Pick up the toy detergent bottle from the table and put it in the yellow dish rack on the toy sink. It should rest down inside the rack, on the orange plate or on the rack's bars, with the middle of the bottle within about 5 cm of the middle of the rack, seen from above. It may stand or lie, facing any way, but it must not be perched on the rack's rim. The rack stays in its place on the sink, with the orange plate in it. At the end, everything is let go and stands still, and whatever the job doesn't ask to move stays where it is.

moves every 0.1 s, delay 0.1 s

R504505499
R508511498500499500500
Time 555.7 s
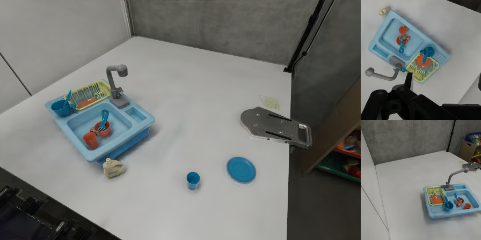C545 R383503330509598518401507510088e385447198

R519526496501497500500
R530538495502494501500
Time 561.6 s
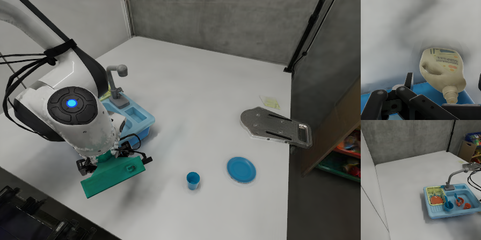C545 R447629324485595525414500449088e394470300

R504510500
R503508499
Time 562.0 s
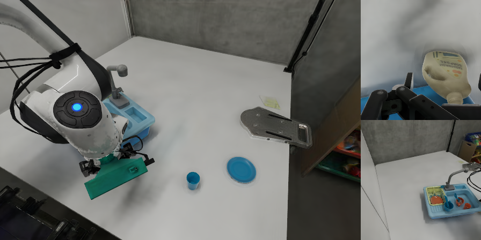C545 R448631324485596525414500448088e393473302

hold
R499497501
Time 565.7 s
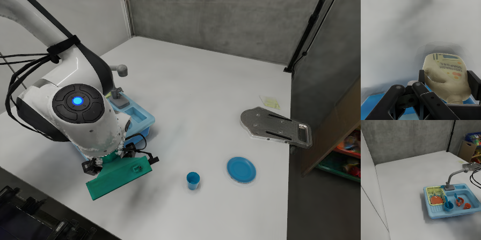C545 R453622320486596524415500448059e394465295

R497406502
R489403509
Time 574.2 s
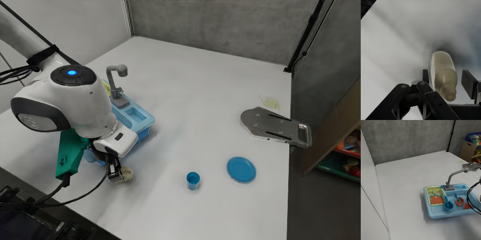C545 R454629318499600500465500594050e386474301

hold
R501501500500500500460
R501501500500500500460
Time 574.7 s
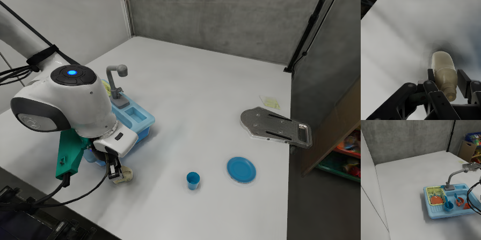C545 R454629318499600500465500593028e386474301

R501501500500500500472
R501501500500500500473
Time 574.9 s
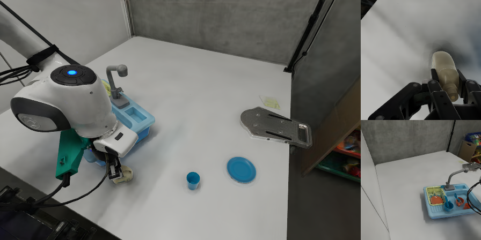C545 R454629318499600500465500593028e386474301

R501501500500500500473
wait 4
R503494498
R505488496
R511469491
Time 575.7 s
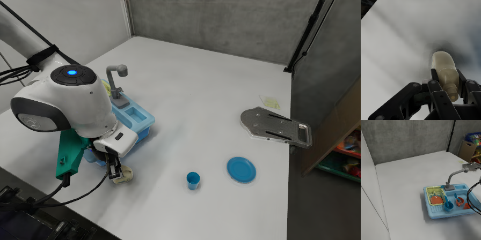C545 R455629317499600500464500593028e386474301

R514451487
R508429494
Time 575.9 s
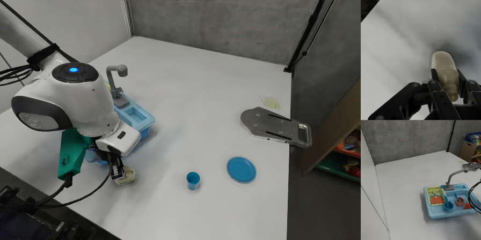C545 R460624315502600498462503593028e386471299

R497415502502503503490
R476414522503503505490e492431423
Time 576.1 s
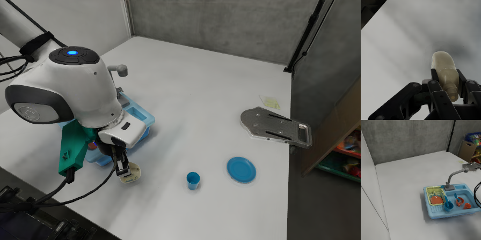C545 R465613315505600497462505592028e385464293

R458420537504503506490e489440422
R444436551504500507490
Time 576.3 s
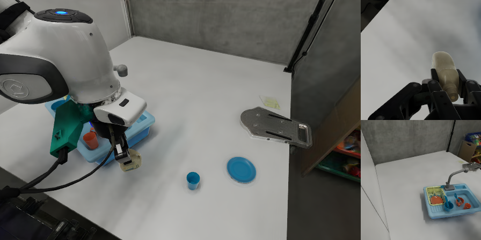C545 R463599319505600498461504592028e383456284

R439448559502497507490
R440460564500493505490
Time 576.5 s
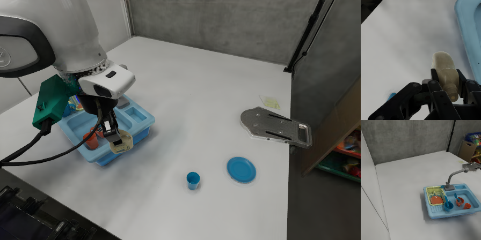C545 R454591328502600501459500591028e380451276

R445464569499491503490
R449468573499489502490
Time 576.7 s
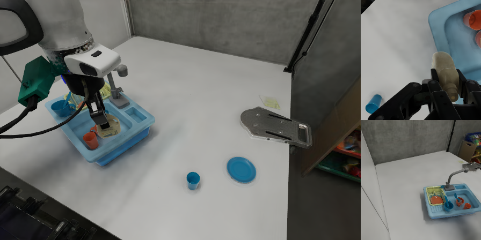C545 R448588335500600501455499589028e379449273

R451471574498488501490e486508507
R453476575497487500490
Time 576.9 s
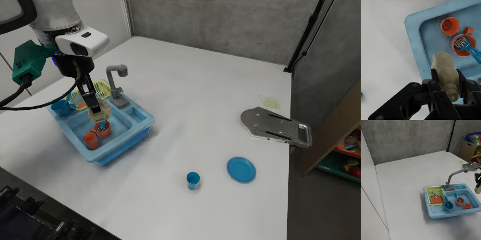C545 R437582349499600503446497584028e376450272

R453480575497486499490
R454485576496487499490
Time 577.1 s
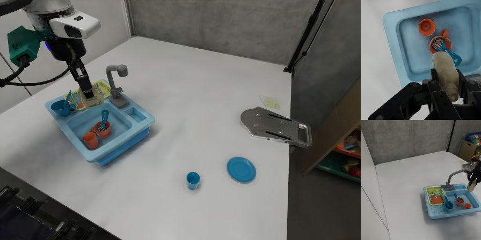C545 R429578361498600504439495579028e375451273

R455490576496488498490
R456496575495489498490
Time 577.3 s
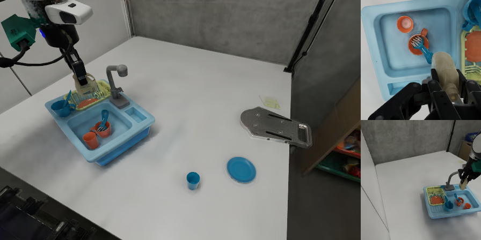C545 R421576372497600505433494574028e373453277

R455501575495491497490e487541544
R459512566495495498490e489543544
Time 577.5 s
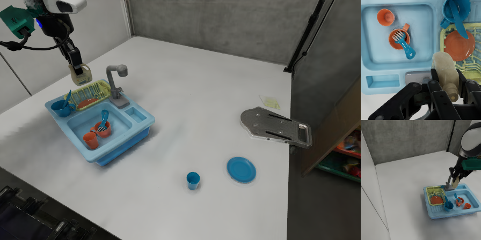C545 R414574383497600505428495569028e372457281

R464521558494498498490
R475540537494500498490
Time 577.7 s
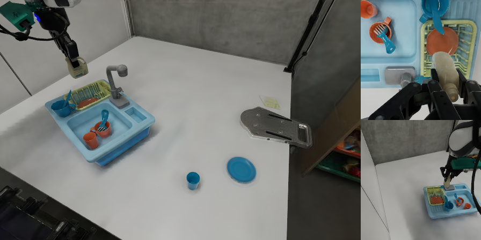C545 R408575392497600505426495567028e371462286

R482555523494502498490
R488563509495503499490
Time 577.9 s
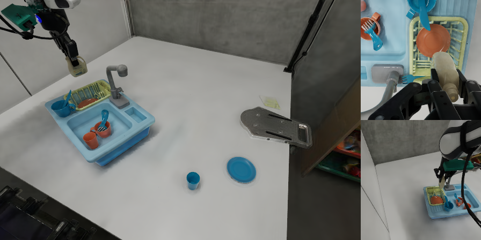C545 R405581396498600503425497566028e369467290

R491563504496503499490
R494549504498503499490
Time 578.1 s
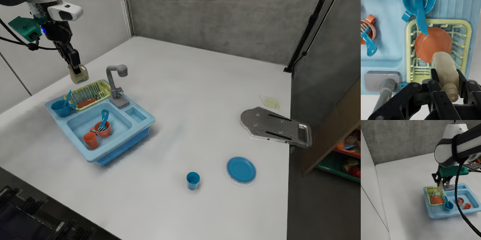C545 R404590395499600501426499567028e368471294

R495536505e499520514
R495521506e501513509
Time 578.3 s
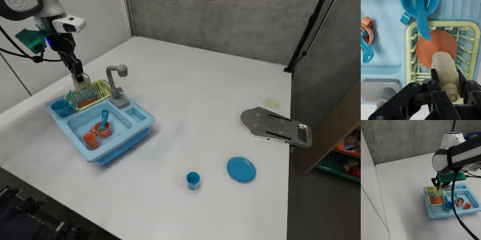C545 R404596395500600500426500567028e368474296

R494511506
R495505506
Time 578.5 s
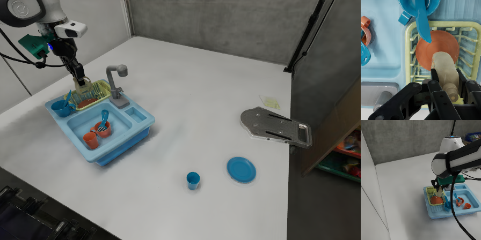C545 R404598395500600500426500567028e368475296

R495504505
R494505504
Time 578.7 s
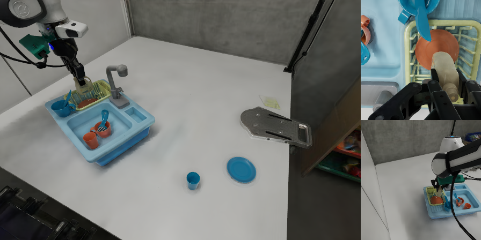C545 R404598396500600500426500567028e368475297

R494506503
R494505503
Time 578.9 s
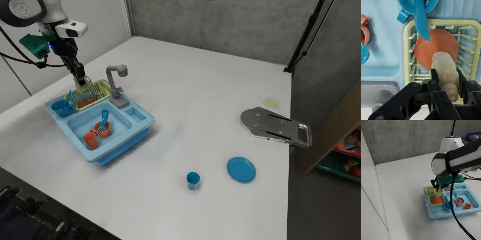C545 R404598396499600500426499567028e368476297

R497505502
R499504502
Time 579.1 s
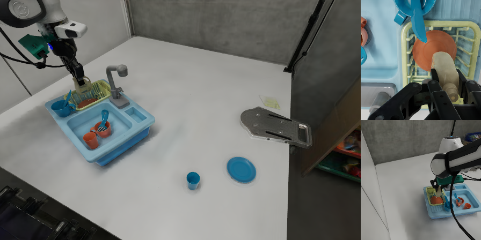C545 R403598396499600500426499568028e368476297

R500503501
hold
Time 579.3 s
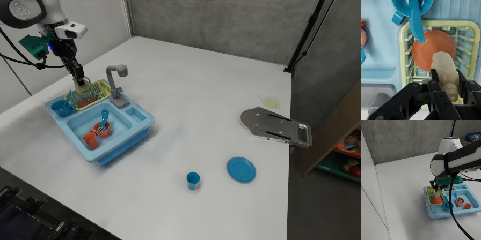C545 R403599397500600500427499568028e368476297

hold
R499498498
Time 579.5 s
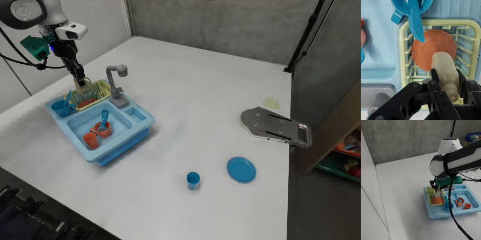C545 R403600397500600500427500568028e368477298

R499498498
R499498498
R499498498
R499498498
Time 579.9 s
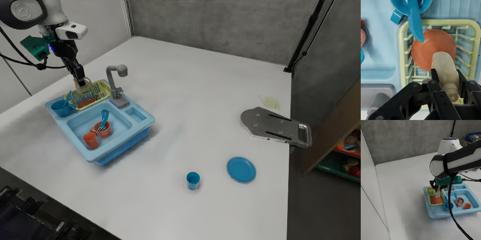C545 R403600397500600500427500568028e368477298

R500498498
R500498499
